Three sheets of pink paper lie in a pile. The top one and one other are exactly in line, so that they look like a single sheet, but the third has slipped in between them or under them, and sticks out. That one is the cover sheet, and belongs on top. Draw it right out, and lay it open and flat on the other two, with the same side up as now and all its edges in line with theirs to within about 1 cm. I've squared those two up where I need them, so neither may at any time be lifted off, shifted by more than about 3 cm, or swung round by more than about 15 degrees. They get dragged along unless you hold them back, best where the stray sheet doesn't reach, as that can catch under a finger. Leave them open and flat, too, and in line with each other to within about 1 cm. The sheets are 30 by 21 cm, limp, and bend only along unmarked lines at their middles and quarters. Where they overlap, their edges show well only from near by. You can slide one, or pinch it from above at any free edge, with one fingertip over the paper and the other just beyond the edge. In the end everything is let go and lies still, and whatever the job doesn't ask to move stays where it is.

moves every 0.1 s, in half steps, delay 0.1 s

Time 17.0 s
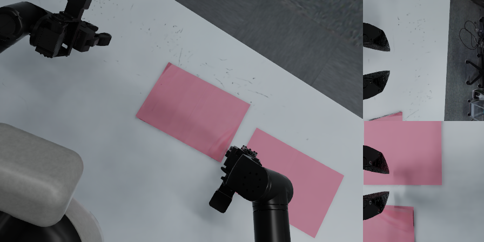C574 R548799304517594530414500551033e541715209 L444770390530582549585501447036e354728331

hold
hold
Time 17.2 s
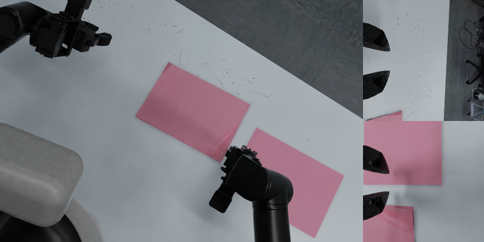C574 R548799304517594530414500551033e541715209 L444770390530582549585501447036e354728331

hold
R500506500
R500510500
R499518498
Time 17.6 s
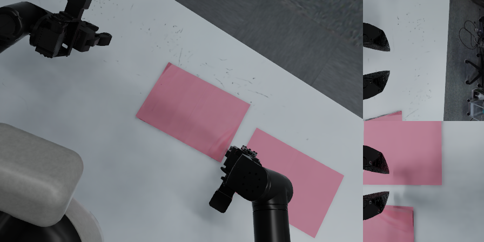C574 R548800304517594530414500550033e540715209 L444770390530582549585501447036e354728331

R499522498
R498520497
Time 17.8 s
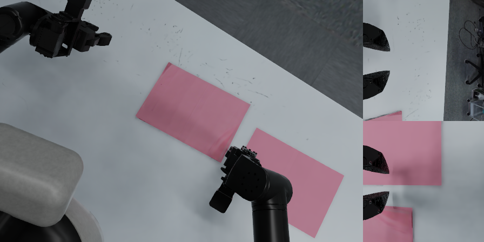C574 R548801304517594530414500550033e540716210 L444770390530582549585501447036e354728331

R499512498
R500506500498500501466
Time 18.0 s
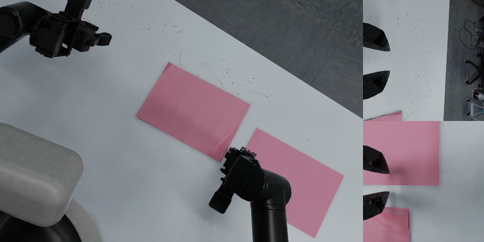C574 R548803304517594530414500550033e540716210 L444770390530582549585501447036e354728331

R500504500498500501466
R498500501500498500477
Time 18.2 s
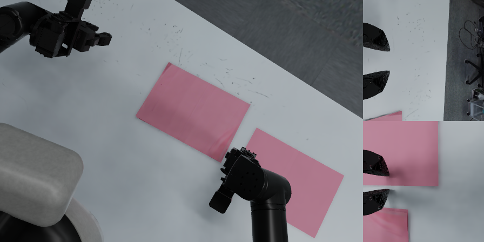C574 R548803304517594529414500550016e540716210 L444770390530582549585501447036e354728331

R497500500500498500492
R499500498500500500492
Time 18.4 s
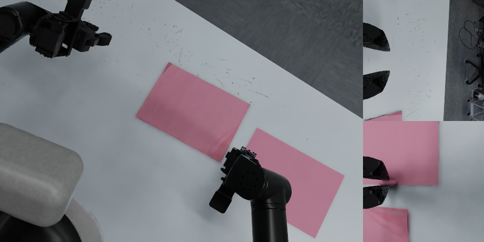C574 R548804304517594530413500550008e540716210 L444770390530582549585501447036e354728331

R502500499500500500492
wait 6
R493486507
R489474515
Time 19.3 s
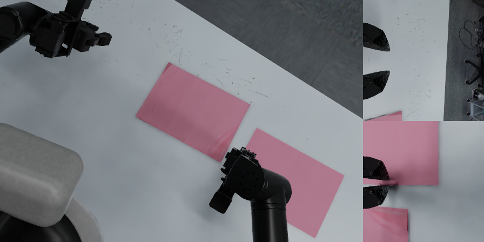C574 R548803304517594529413500550008e540716210 L444770390530582549585501447036e354728331

R474442536
R465414550
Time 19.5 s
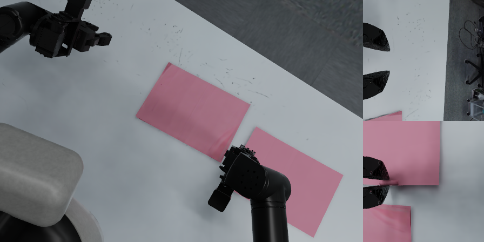C574 R546800305517594528414501550008e540716212 L444770390530582549585501447036e354728331

R460400561
R462404560503496500492
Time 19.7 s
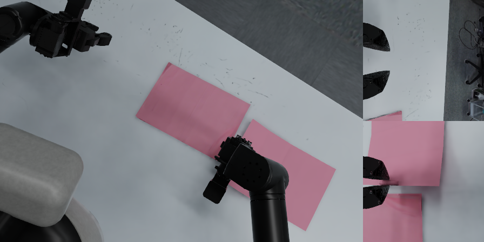C574 R543791310517594528414500550008e541715216 L444770390530582549585501447036e354728331

R448418565
R439428569
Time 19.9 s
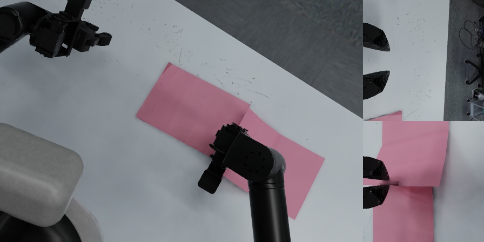C574 R539782316517594529413500550008e541714221 L444770390530582549585501447036e354728331

R420456570502498503492
R415474571
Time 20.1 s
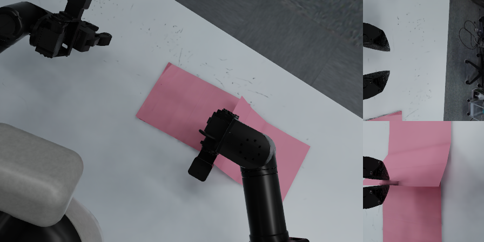C574 R532775323517594530413500549008e539715228 L444770390530582549585501447036e354728331

R409486568
R407486569502498503492
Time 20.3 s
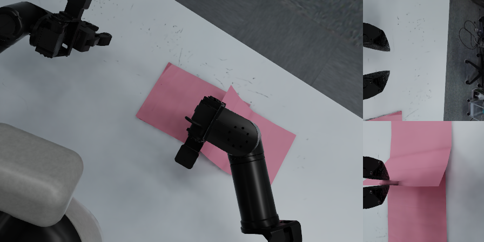C574 R524773330516594530413499549008e537716235 L444770390530582549585501447036e354728331

R406490568
R409492565502498503492
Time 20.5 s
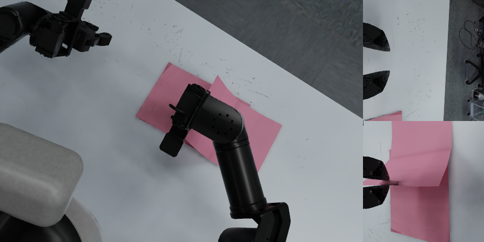C574 R516772335515594531413498549008e534717241 L444770390530582549585501447036e354728331

R409514563
R415534556
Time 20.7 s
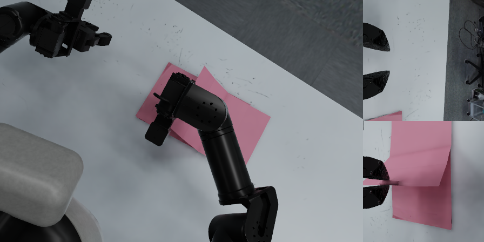C574 R507771342514594531413497549008e529718248 L444770390530582549585501447036e354728331

R418560544500500503492
R424576538e455512537
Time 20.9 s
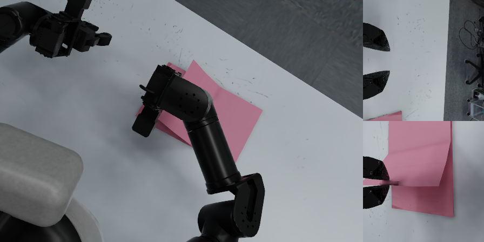C574 R497776349514594533413496549008e523720255 L444770390530582549585501447036e354728331

R432590529e457510533
R437588528498498501492
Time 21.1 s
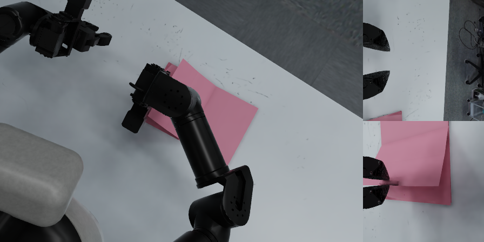C574 R491782352512594533413494549008e519721258 L444770390530582549585501447036e354728331

R449578522
R461574514
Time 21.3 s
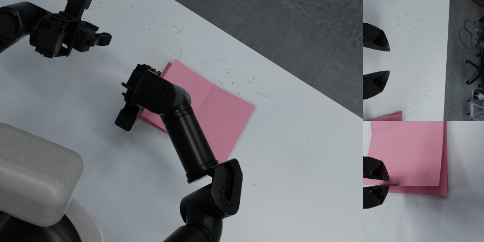C574 R485791356512594533413494549008e514722262 L444770390530582549585501447036e354728331

R476552507
R482534503
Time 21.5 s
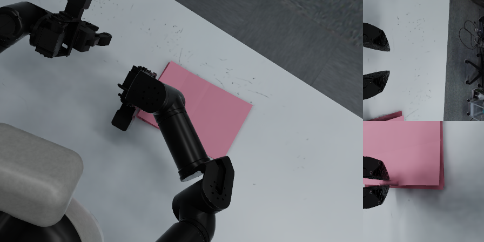C574 R481798358512594533413494549008e510724264 L444770390530582549585501447036e354728331

R491514501
R493506500
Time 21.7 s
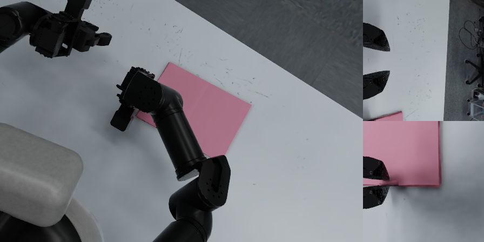C574 R480802359512594532413494549008e508724265 L444770390530582549585501447036e354728331

R494502499
R494500499
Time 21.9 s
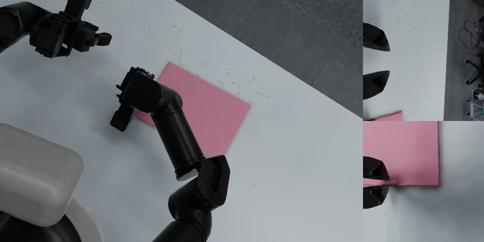C574 R480802358512594532413495549008e508724265 L444770390530582549585501447036e354728331

R494500499
hold
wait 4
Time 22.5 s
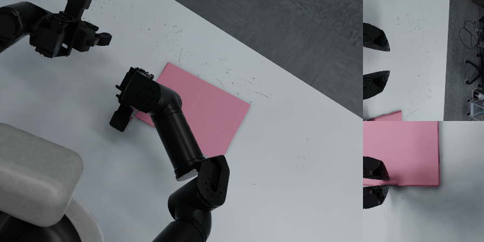C574 R479802358512594532413494549008e507724265 L444770390530582549585501447036e354728331

hold
R500500500500500500518
R500500500500500500518
R500500500500500500515
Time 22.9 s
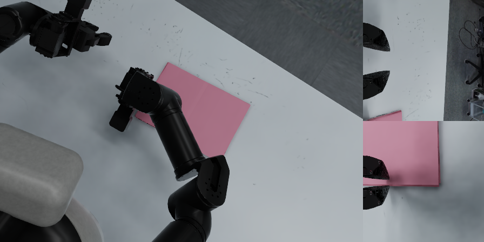C574 R479802358512594532413494549015e507724265 L444770390530582549585501447036e354728331

R500500500500500500506
hold
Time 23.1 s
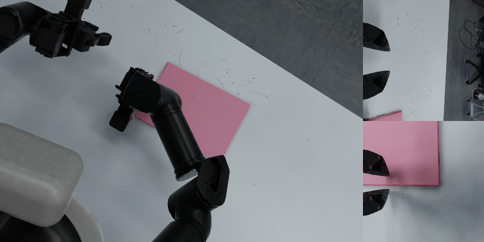C574 R479802358512594532413494549024e507724265 L444770390530582549585501447036e354728331

hold
hold
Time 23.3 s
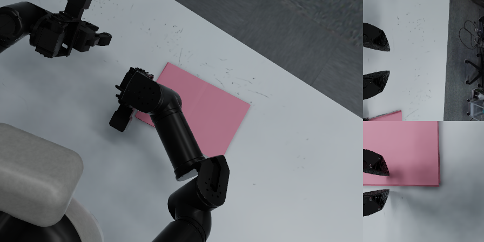C574 R479802358512594532413494549025e507724265 L444770390530582549585501447036e354728331

hold
R500480500
R500462500
R513420491502500499509
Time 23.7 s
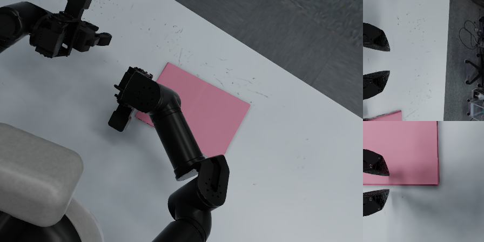C574 R479800358512594532413495549025e508724264 L444770390530582549585501447036e354728331

R528390477502500499509
R545390456503500500507
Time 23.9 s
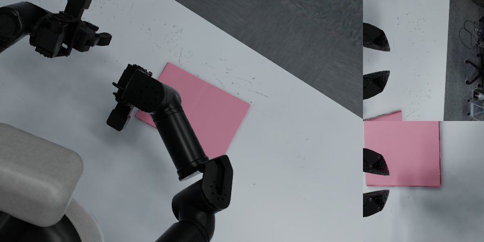C574 R480791356512594531413495549029e511723263 L444770390530582549585501447036e354728331

R558406436e582476443
R557428435e577472442
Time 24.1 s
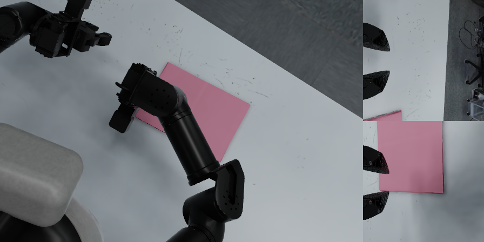C574 R483782352512594532413495549033e516722260 L444770390530582549585501447036e354728331

R551436444
R532456462
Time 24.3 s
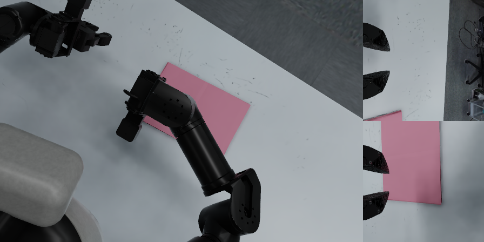C574 R490774343512594531413495549033e525719253 L444770390530582549585501447036e354728331

R522470479
R510486490e520482490
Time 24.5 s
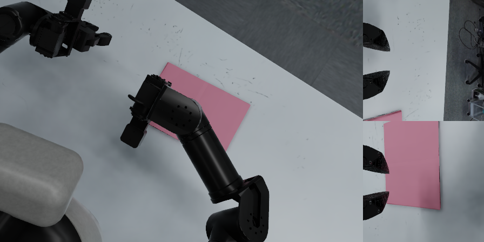C574 R492770340512594532413495549033e528718250 L444770390530582549585501447036e354728331

R509494499e514484495
R507500500
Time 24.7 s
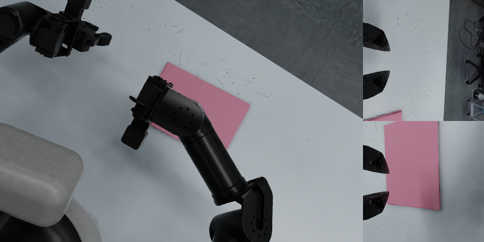C574 R493769339512594532413494549033e529717249 L444770390530582549585501447036e354728331

R502500499
R502500499
